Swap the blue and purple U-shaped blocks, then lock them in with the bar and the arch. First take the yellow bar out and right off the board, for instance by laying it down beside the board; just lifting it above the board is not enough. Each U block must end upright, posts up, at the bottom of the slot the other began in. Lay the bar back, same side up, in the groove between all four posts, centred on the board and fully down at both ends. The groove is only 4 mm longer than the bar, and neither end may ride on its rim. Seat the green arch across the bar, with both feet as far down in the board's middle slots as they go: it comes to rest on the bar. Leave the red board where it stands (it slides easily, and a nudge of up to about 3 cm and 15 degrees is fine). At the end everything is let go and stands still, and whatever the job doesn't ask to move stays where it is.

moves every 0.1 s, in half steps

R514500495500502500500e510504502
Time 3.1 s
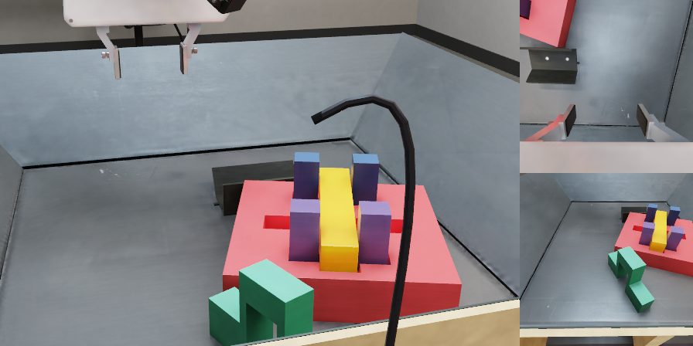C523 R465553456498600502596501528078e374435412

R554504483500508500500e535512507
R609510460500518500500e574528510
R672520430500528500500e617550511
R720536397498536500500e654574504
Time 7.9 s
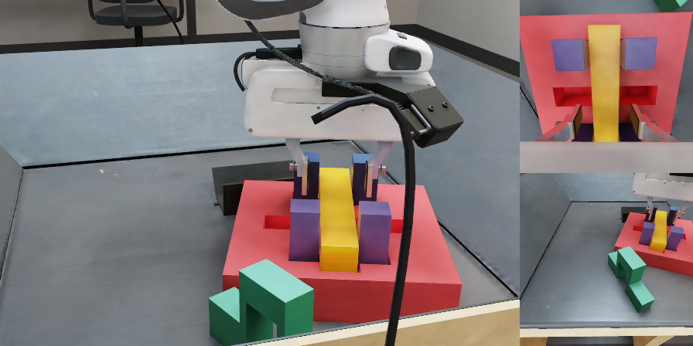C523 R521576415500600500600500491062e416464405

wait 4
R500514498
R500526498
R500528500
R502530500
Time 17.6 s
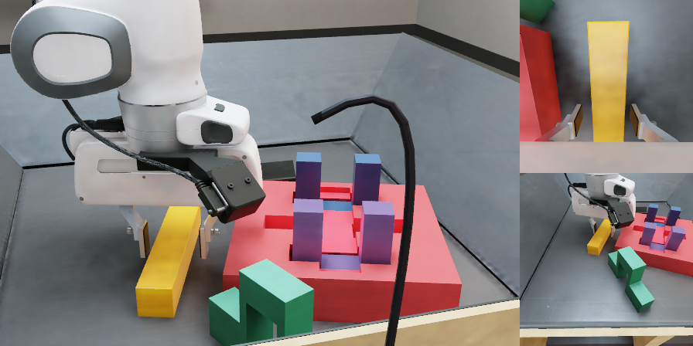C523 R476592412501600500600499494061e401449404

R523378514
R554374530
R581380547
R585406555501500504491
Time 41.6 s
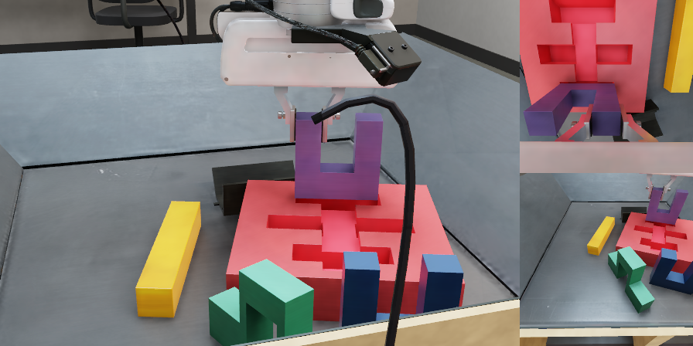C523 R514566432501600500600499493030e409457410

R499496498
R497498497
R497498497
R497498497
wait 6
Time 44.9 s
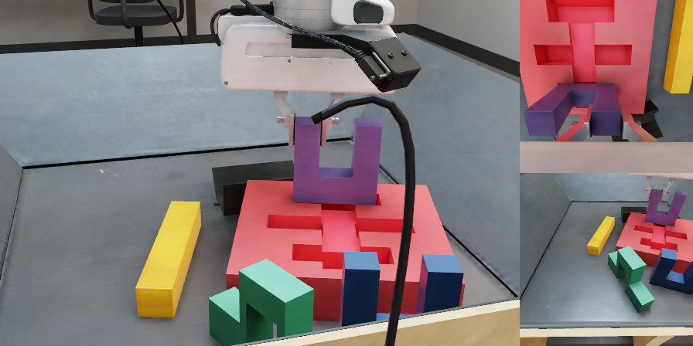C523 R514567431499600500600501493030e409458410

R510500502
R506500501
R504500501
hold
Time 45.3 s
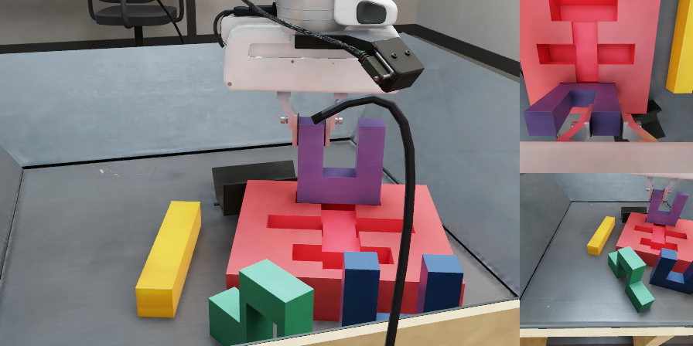C523 R515568432500600500600500493030e410458410

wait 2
R500504502
R500510502
R500512502
R500518502
R500520500
R502518500
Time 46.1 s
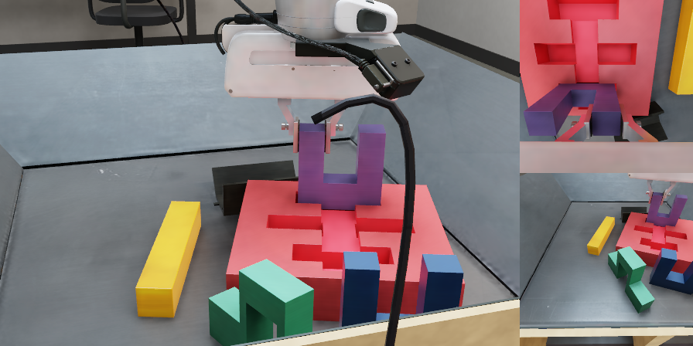C523 R515570432500600500600500493030e411459411

R500518500
R500516500
R498514500
R498514500
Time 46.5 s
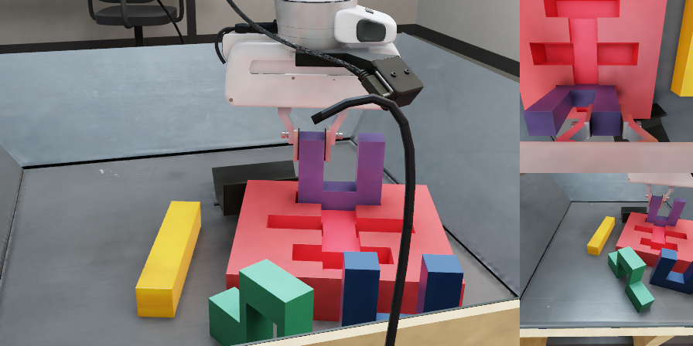C523 R515572432500600500600500493030e412460411

R498516500
R498516500
R498518500
R498518500
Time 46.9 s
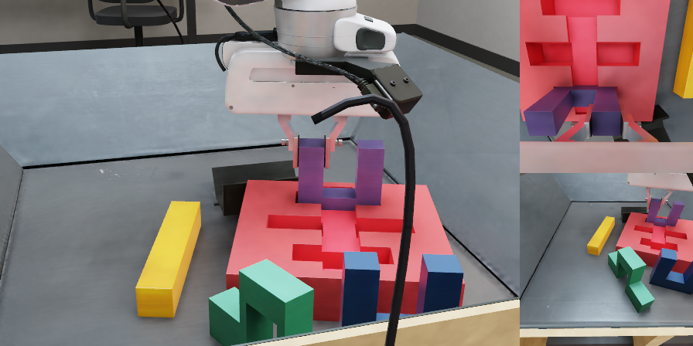C523 R515575432500600501600500493030e413461411

R498516500
R498516500
R498516500
R498514500
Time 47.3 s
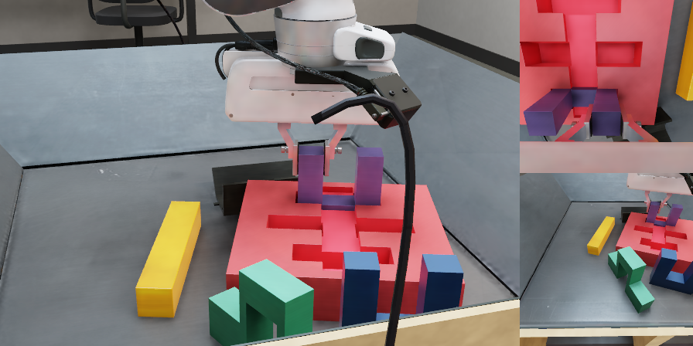C523 R515577432500600501600500493030e413462411

R498514500
R498512500
R498512500
R498512500
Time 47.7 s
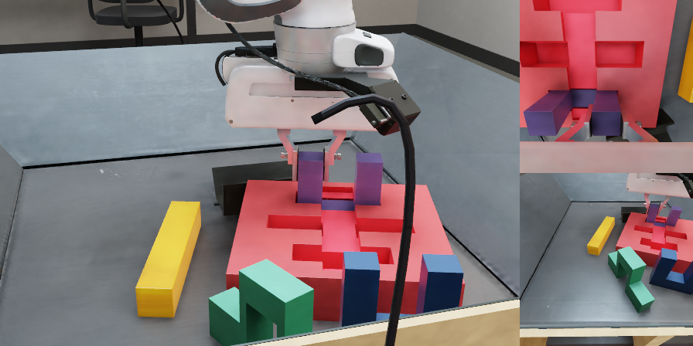C523 R515579432500600501600500493030e414463411

R498510500
R498510500
R498510500
R498510500
R498510500
R498510500
R498510500
R498510500
R498506500
R498502500
R498502500500500502523
R498502500500500502523
R498502500500500502519
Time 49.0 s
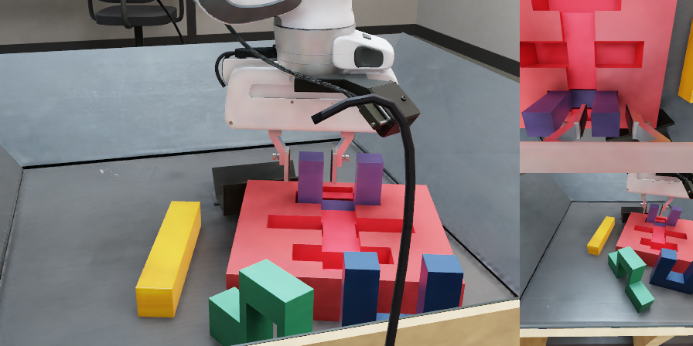C523 R515579432500600500600500493050e414463411

hold
R500494500
R500492500
R500492500
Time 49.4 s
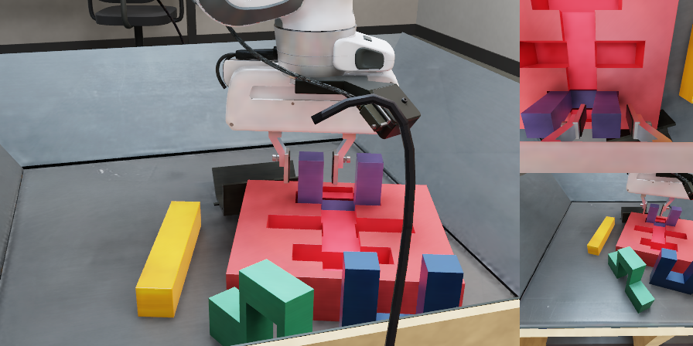C523 R515580432500600500600500493051e414464411

R488486497
R477480494
R475456494
R475430494
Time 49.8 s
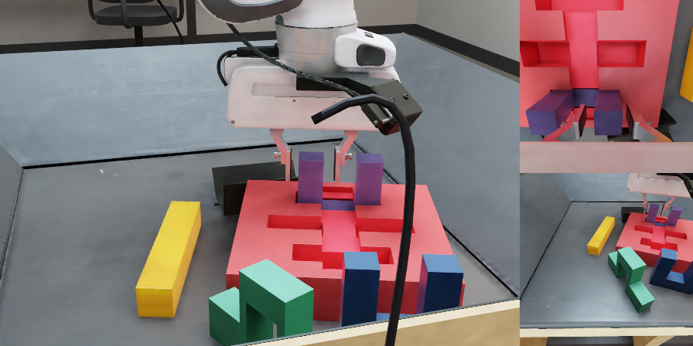C523 R516578432501600501600499493051e414463411

R481414468
R488408441
R493432414
R497460396
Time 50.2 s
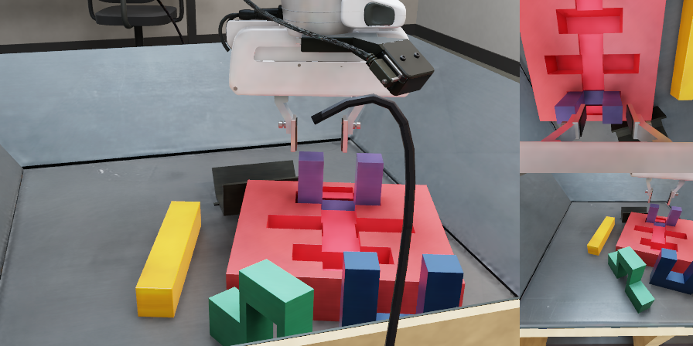C523 R517567425502600499600498491051e410458409

R501484391501496504500
R498498394503494505500
R496502400503494505500
R497502404503494505500
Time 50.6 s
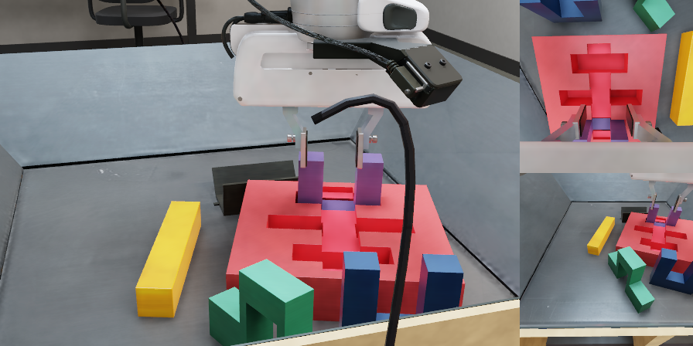C523 R519566409501600498600498491051e410458404

R496502435503494503500
R498504435505494503500
R501504432505494503500
R502504418505494503500
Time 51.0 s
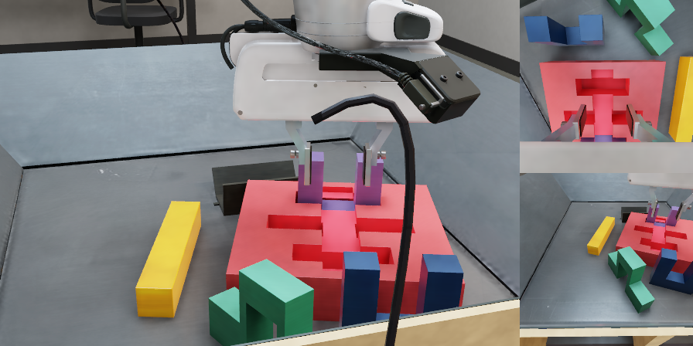C523 R519566398501600498600499492051e411458400

R507506407505496503500
R508506405507496504500
R509506418507496504500
R505506448507496504500
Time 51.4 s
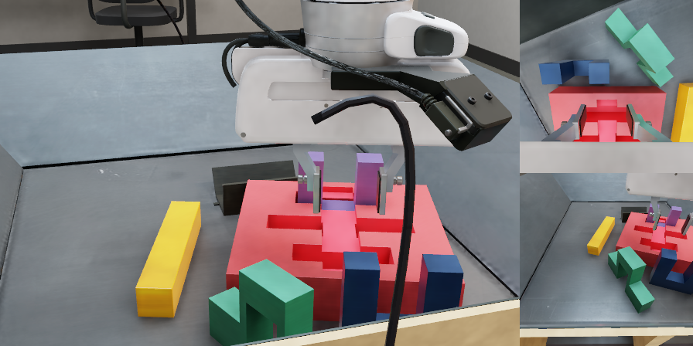C523 R520566383501600497600499492051e412459395

R505506462508496502500
R503506472508496502500
R503506474508496502500
R503506472510496502500
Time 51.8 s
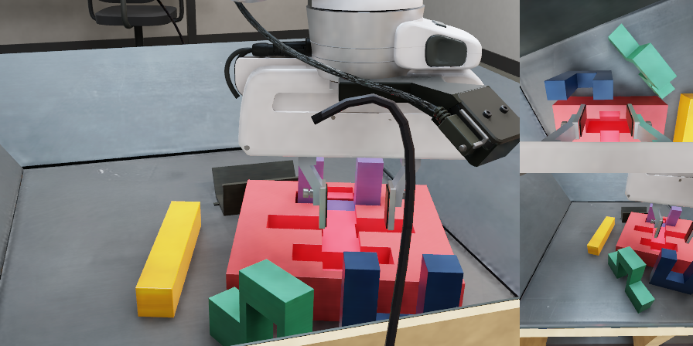C523 R521567378501600496600499492051e412461394

R502506476510496502500
R501508482510496502500
R500512485507496504500
R499514489507496504500
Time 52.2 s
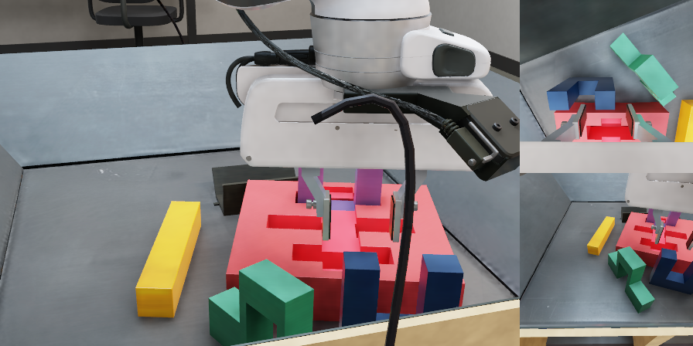C523 R522568375501600497600499492051e413461392

R500512492508496502500
R500510494508496502500
R501506496508496502500
R500504498508496502500
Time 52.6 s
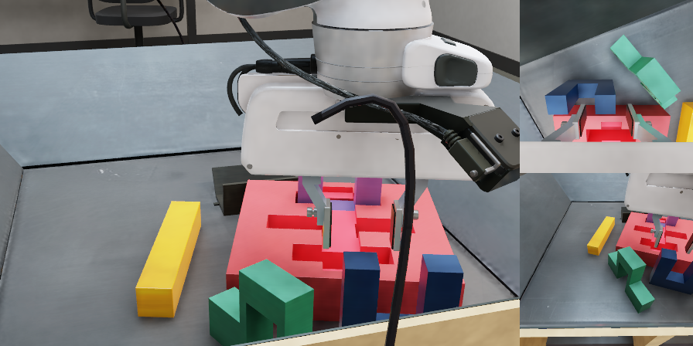C523 R522569374501600497600499492051e414462392

R500504498508496502500
R500504500508496502500
R500504500508496502500
R500504498508496502500
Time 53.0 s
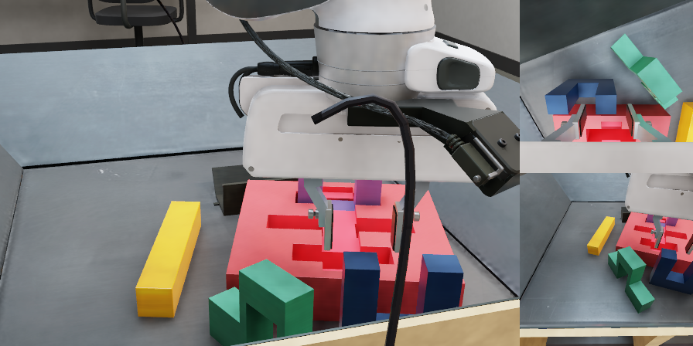C523 R522570374500600498600500493051e414463392

hold
hold
R501502502
R501502504
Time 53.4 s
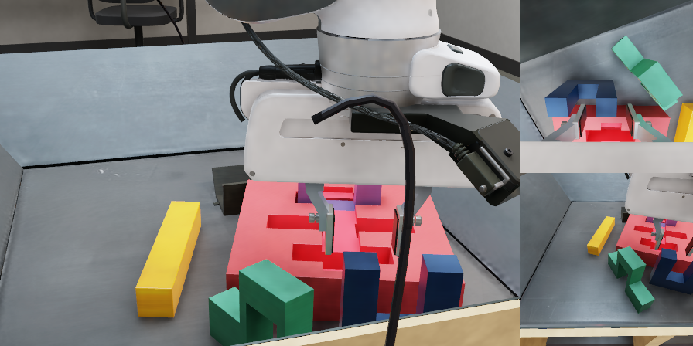C523 R522570373500600500600500494051e414464391

R500502506
R501500504
hold
hold
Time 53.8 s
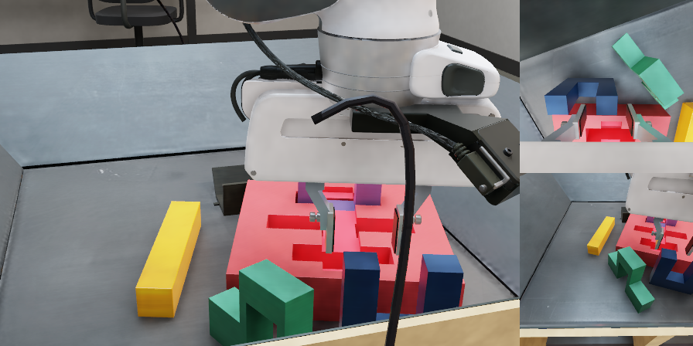C523 R522570374500600501600500494051e415464391

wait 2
R500516500
R500530500
R502532500
R504536501
R506534500
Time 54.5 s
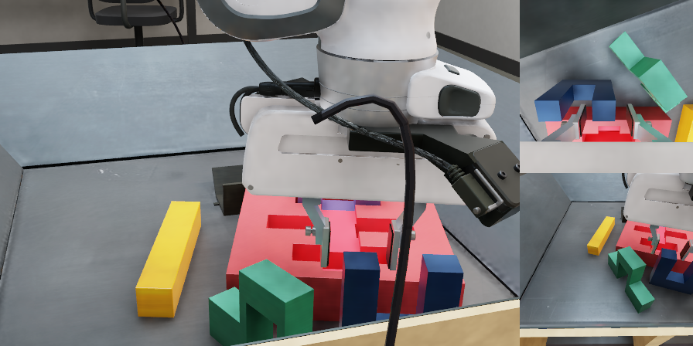C523 R521574374498600501600502494051e416466391

R508530500
R510526501
R510518501
R510516501500502494500
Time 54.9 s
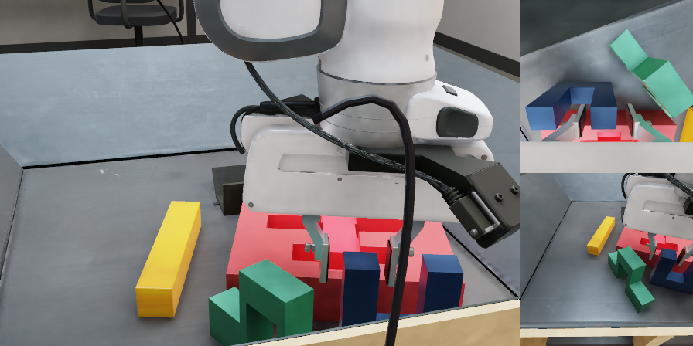C523 R521578374497600501600503494051e417467391

R508516500500502494500
R506516500499502496500
R506512500
R506508500
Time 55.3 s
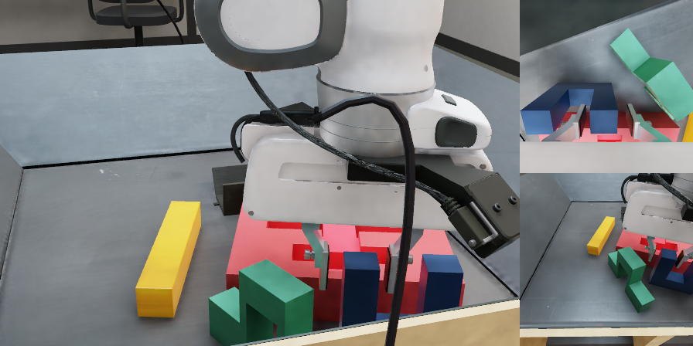C523 R521580374497600501600503494051e418468391

R508504500497502495500
R508502500498502493500
R508502500498502493500
R504502499
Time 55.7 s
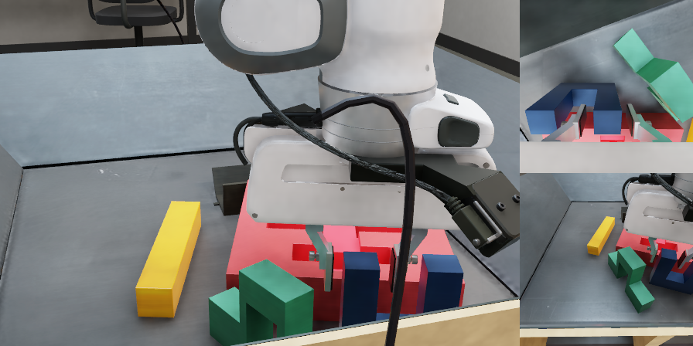C523 R522580374499600501600501494051e418468391

R500504500499502498460
R496502501500502500460
R494502500500502500463
R494500500500500500472
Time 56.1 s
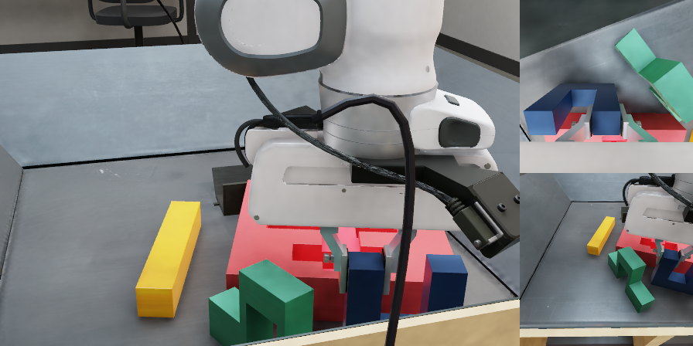C523 R523580374500600501600500493029e418468390

R494500500500500500472
R494500500500500500472
R494504500
R494506500
R494506500
R494506500
R494506500
R494506500
R494506500
R494506500
R494506500
R494506500
R485494502
R476482504
R476462506
R476440506
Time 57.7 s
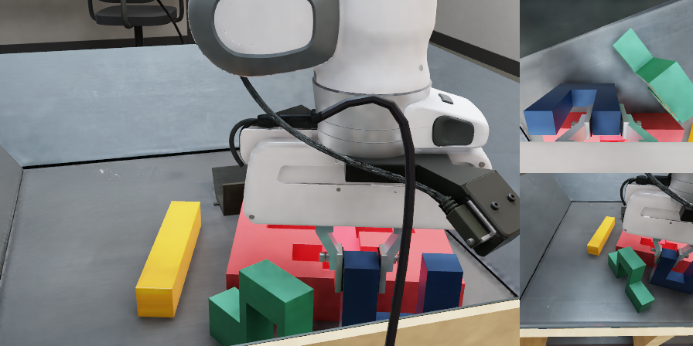C523 R522579374501600501600499493030e417467391

R485408511
R492382516
R481388541
R469406564
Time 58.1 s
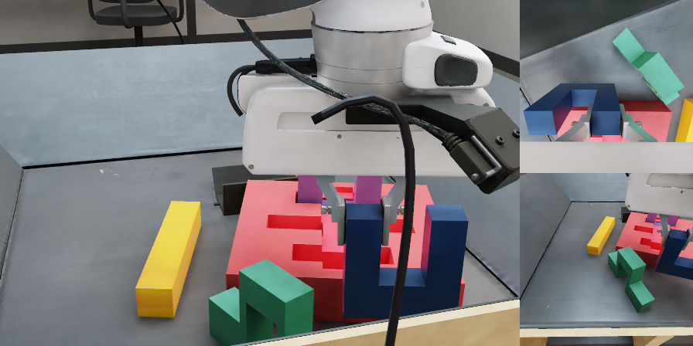C523 R522569376502600501600498493030e413462391

R461432573
R451462580499500506490
R448478575499500506490
R450484566497500505490
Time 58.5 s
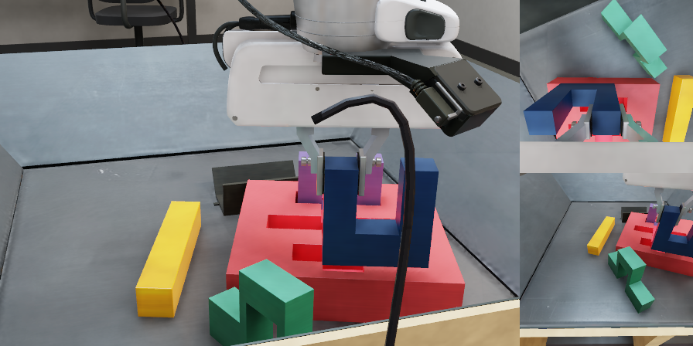C523 R518563388501600502600499492030e409457395

R465484541
R472486530
R478488521
R479492519
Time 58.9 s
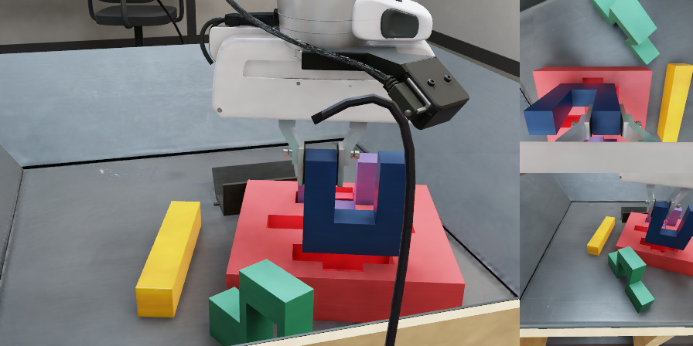C523 R514564395500600502600500492030e407454398

R481492520
R484488514
R487488509
R488490505
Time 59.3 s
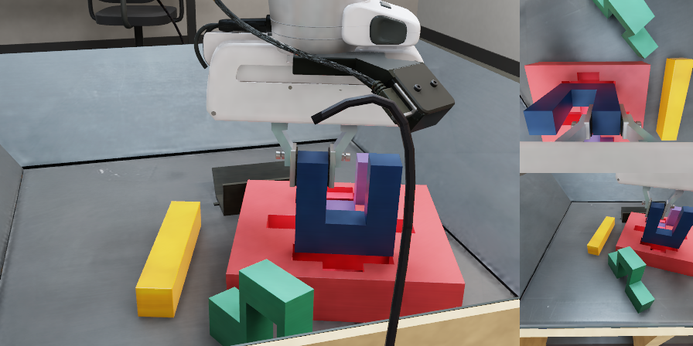C523 R513565398500600502600501492030e407454399

R489494501
R490492499
R492490498
R496486499
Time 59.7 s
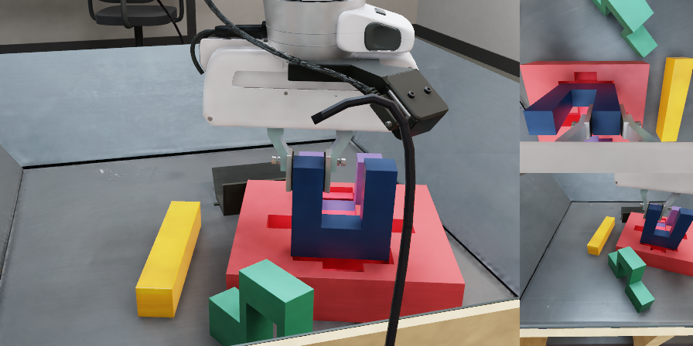C523 R512567398500600502600501492030e407454399

R499486498
R499484498
R499486498
R500486498
R500486498
R500488498
R501488496
R501490496
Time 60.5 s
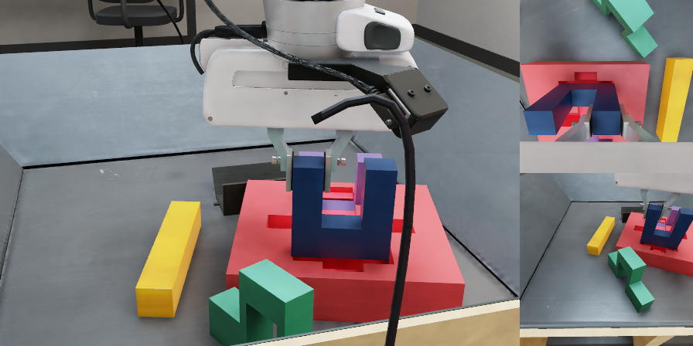C523 R512567399500600501600500492030e407454399

R501490496
R500492498
R499494498
R499494496
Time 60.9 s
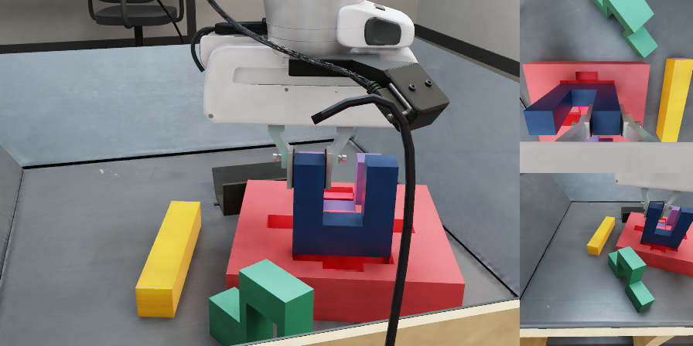C523 R512566399500600501600500493030e406454399

R499496498
R499496498
hold
hold
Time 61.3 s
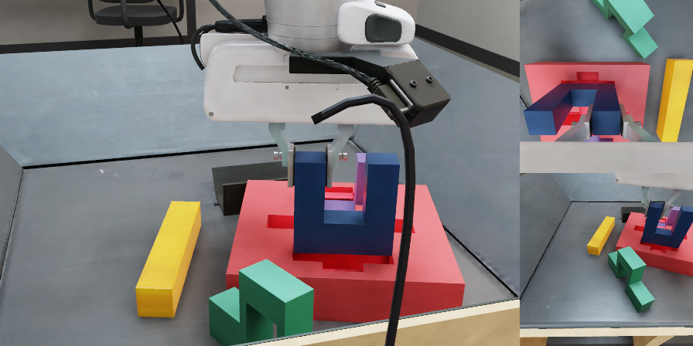C523 R512566398501600500600499493030e406454399

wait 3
R498506500
R500510500
R500512500
R502512500
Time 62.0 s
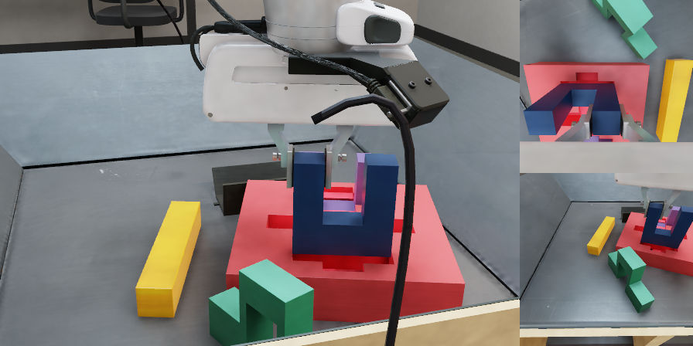C523 R512566398500600500600500493030e406454399

R504512501
R504512499
R506512500
R506512500
R506512500
R506512500
R506512500
R506510500
R508508500
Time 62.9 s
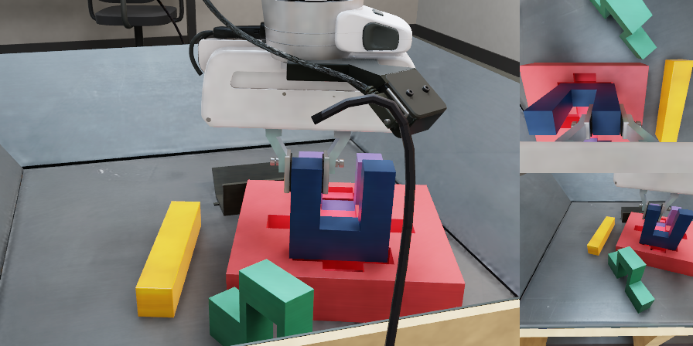C523 R511567398499600500600501493030e407454399

R508502500
R510500501
R508500500
R508500500
R506502500
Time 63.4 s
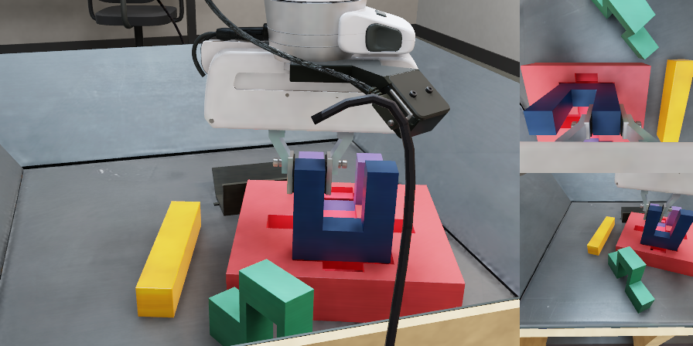C523 R512567398500600500600500493030e407455399

R502500500
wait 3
R500504500
R500510500
R500512500
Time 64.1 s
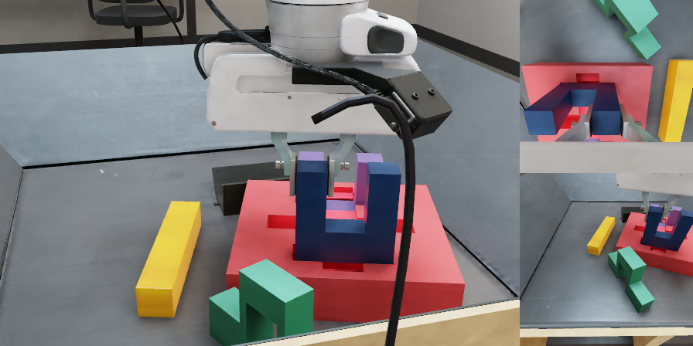C523 R513568398500600500600500493030e408455399

R500516500
R500520500
R500518500
R500518500
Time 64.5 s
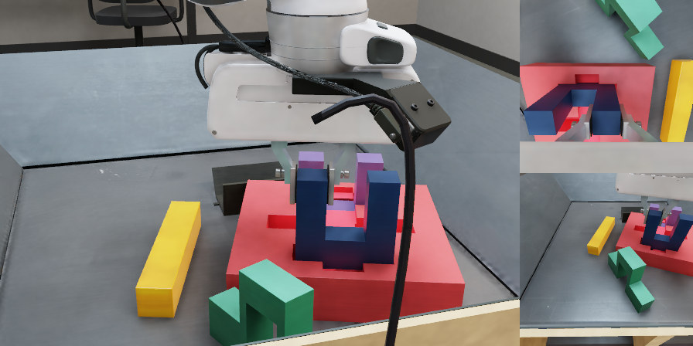C523 R513571398500600500600500493030e409456399

R498520500
R498516500
R498518500
R498518500
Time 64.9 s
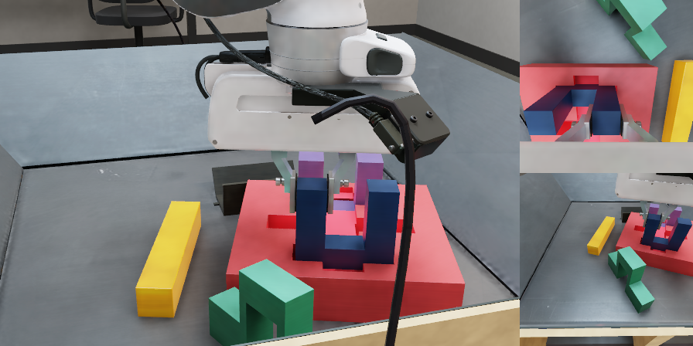C523 R513573398500600500600500493030e410457399

R498516500
R498518500
R498518500
R498516500
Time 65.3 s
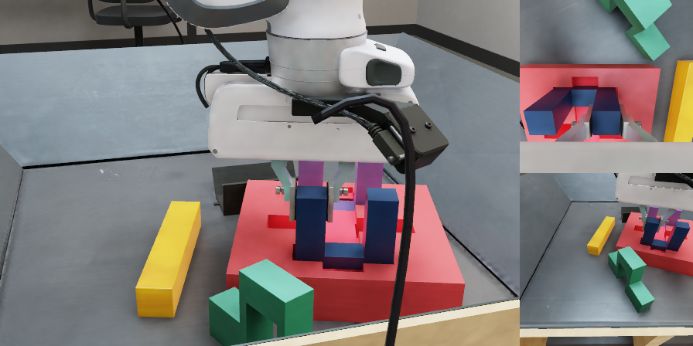C523 R513575398500600500600500493030e410458399

R498518500
R498520500
R498516500
R498516500
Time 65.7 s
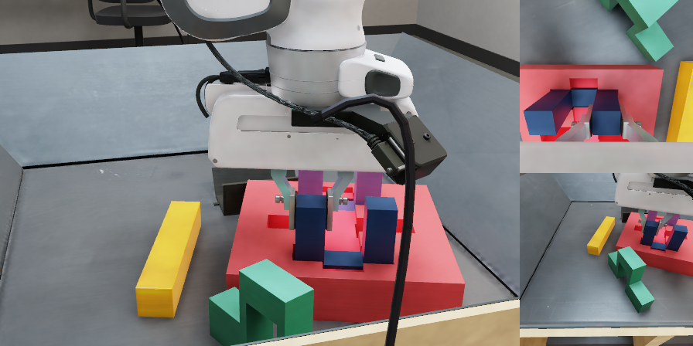C523 R513577398500600500600500493030e411459399

R498514500
R498512500
R498512500
R498510500
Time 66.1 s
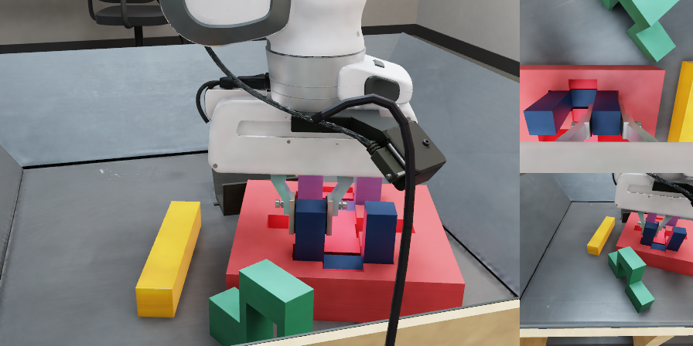C523 R513579398500600500600500493030e412460399

R498510500
R498510500
R498510500
R498510500
R498510500
R498510500
R498510500
R498506500
R498502500
R498502500500500500523
R498502500500500500523
R498502500500500500519
hold
